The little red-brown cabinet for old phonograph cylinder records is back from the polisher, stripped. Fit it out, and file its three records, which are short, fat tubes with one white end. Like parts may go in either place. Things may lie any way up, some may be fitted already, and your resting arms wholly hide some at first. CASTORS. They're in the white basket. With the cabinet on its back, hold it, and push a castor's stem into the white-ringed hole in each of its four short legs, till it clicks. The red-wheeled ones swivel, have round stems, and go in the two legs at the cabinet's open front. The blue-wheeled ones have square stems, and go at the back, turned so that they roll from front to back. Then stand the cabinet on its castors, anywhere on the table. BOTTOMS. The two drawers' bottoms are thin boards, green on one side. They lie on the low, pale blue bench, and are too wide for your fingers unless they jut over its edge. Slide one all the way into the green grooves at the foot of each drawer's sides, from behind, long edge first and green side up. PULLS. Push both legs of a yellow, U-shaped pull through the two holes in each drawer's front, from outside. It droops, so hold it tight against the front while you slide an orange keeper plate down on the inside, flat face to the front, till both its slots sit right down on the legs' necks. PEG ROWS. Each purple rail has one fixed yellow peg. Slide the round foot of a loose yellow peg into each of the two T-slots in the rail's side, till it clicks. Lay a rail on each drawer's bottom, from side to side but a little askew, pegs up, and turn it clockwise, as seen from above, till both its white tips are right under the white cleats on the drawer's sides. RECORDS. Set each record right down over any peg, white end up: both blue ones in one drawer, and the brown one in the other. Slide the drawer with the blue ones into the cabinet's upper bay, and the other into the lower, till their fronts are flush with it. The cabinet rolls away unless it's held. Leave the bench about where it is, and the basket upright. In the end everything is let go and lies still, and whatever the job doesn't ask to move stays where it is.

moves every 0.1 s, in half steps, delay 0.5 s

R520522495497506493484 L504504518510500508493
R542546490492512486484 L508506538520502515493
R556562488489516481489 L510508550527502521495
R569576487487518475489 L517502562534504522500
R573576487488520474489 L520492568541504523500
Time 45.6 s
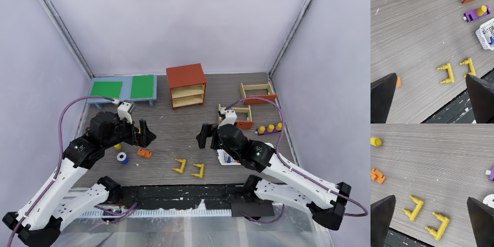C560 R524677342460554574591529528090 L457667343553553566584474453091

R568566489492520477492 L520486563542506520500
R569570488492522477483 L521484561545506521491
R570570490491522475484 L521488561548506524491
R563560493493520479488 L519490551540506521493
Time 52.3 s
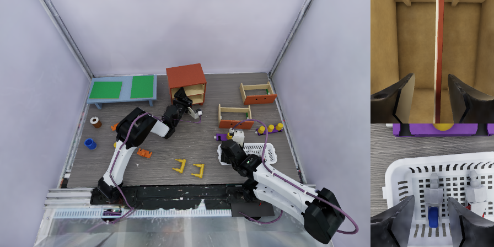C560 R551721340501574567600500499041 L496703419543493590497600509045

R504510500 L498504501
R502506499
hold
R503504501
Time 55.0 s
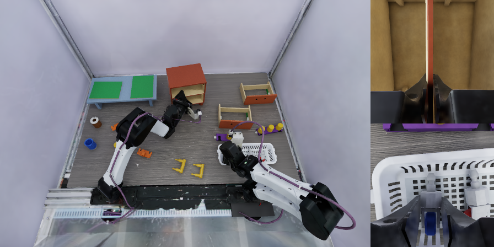C560 R553725339504576565600496499023 L496705420543497590496600505007

R451432538514490511490 L501516458451504498494
R427438553517488512490 L501516458453504497494
R413452559517484512490 L502518460453504499494
R398458570517482514490 L501518458455504498494
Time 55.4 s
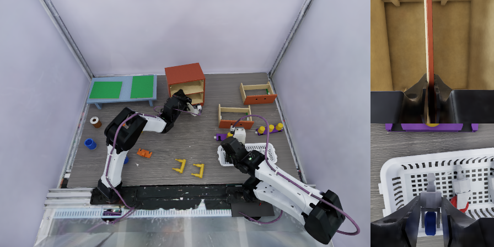C560 R554714337506578563600493499023 L494701418542514590497599485007

R413456566521486517490 L502522460461506500494
R410462572525486522490 L503520457461506500494
R403470572528484523490 L504520454460506498494
R390482578526482523490 L505518452457506497494
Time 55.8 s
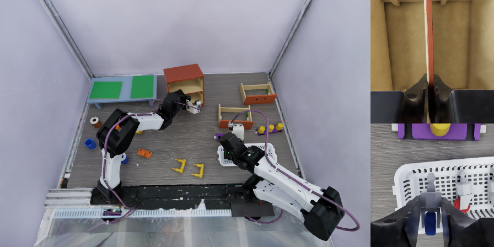C560 R550710340505578563600493502023 L493698416542525587500596472007

R403480568523486522490 L505520452462508499494
R408492564522486521490 L506520449460508498494
R406498560521486521490 L507518447457508497494
R410520554516484517490 L507516447454508496494
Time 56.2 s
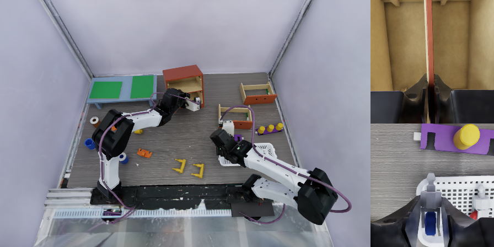C560 R542711345502577563599492508023 L492696415542533584503592462007

R419528550513484514490 L506516440450510496494
R427520548514486516490 L507514433447512493494
R438508557514490516490 L507514429442512493494
R450504564513494514490 L507514424441512491494
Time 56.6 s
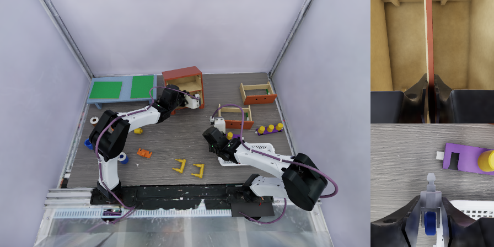C560 R534716352498575566599492512023 L492695413542541581505588453007

R460494553511496515490 L509516423439512492494
R500500500500500500490 L500500500500500500494
R500500500 L500500500500500500494
R496496491 L502498505508502503494
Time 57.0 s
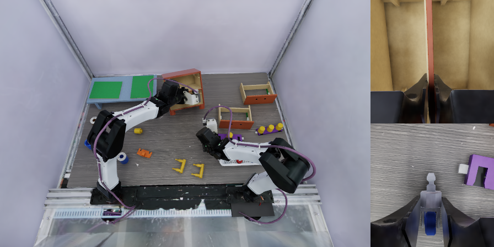C560 R528725356496576565598491517023 L491693412543550575509580441007

R497496493 L504498500505502502494
R498496495 L504498500505502502494
R498496495 L504498500505502502494
R498496495 L504498500505504502494
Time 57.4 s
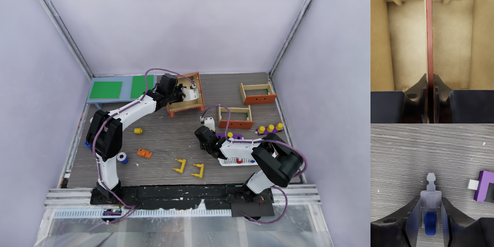C560 R525725360493574567598493518023 L490693410545560566513569429007

R498496495 L505498502506504504494
R495490498500498500490 L506502484489504500494
R492484501 L505508467471506498494
R486482508502496504490 L505514452456508496494
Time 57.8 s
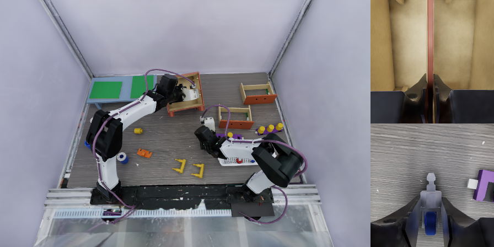C560 R526725359494574567598492517023 L490693410545559567513570430007

R481482515503496507490 L503522439445510494494
R474482520507496510490 L507524438444512492494
R470482527508494512490 L512524435443512491494
R469486527508494512490 L518526437445514490494
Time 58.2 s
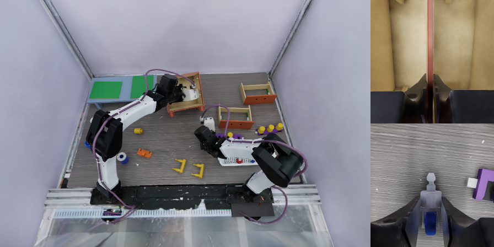C560 R526725359495575566598492518023 L490693410545560567513569429007

R468488530508494514490 L519526436446514487494
R469490527508496514490 L520528438448514486494
R471490524508496512490 L520532438448512486494
R477490521505498511490 L519536441450510486494
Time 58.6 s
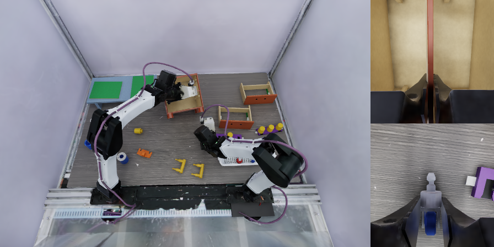C560 R526725359495575566598491518023 L488694407546569556515556419006

R478490519505498511490 L517538442453510488494
R478490519504498509490 L513540441454510490494
R478490519504498509490 L513544437452508491494
R478490519504498509490 L512546435453508493494
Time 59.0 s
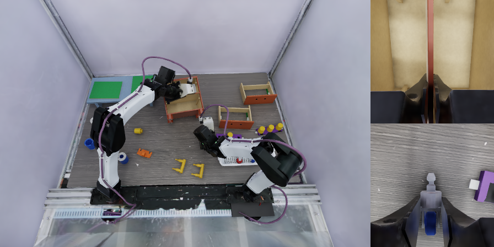C560 R525725360494575566598491519023 L489696405550575543515542410006

R481490517504498509490 L512550433453508493494
R486490513506498508490 L512552433454508495494
R488490512505498506490 L513556431452508495494
R489490509505498506490 L513554431454508496494
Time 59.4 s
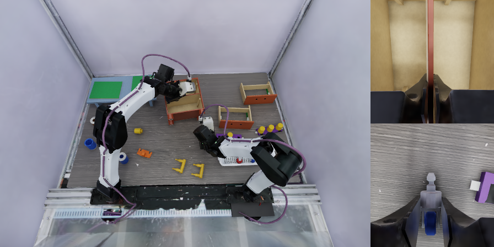C560 R524725360494575566598492519023 L490697405554576536515534407006

R491490509504498505490 L514552428455508498494
R494492507 L513550426458508499494
R496492506 L513550426458508499494
R498494505 L513548426461510500494
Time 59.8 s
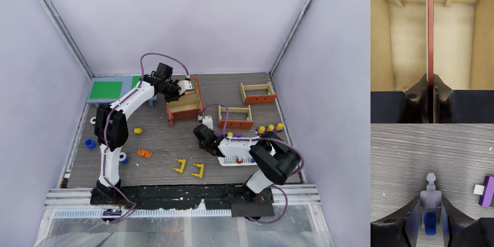C560 R523725361492575566598493520023 L489698406556576534516530406007

R499496503 L513548426461510500494
R501496502 L512546429461510502494
L505542434467508504494
L499534444473506508494
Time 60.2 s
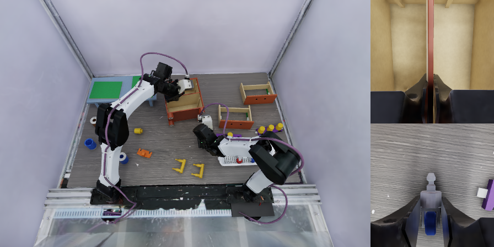C560 R522725361490574567598495521023 L489699407557575532516528405007

L493524455483506510494
L488518468490504511494
L486512484497502508494
L484508498501500508494
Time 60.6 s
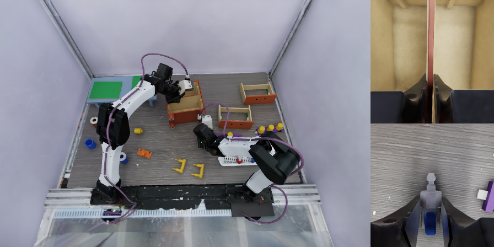C560 R522725362490574567598495521023 L491701404561575526516520403007

L484508498501500508494
L484508498501500508494
L484508498501500508494
L484508498501500508494
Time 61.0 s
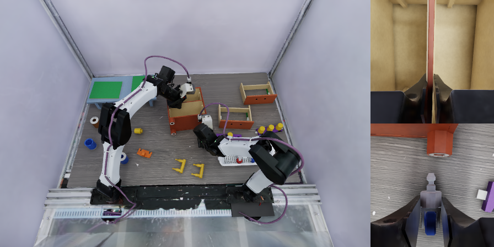C560 R522725362490574567598495521023 L493704398561578516514510401007

L486508498501500508494
L486508498501500508494
L484508498501500508494
L484508498501500508494
L484508498501500508494
L486508498501500508494
L486508498501500508494
L486508498501500508494
